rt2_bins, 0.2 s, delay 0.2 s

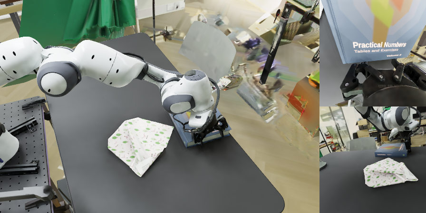R 816 -242 24, 23 -20 -95, 97 3 23, 88. Camera 384 -771 909, 24 65 -72, 94 -35 0

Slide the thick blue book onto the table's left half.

0 131 144 128 127 129 138 1
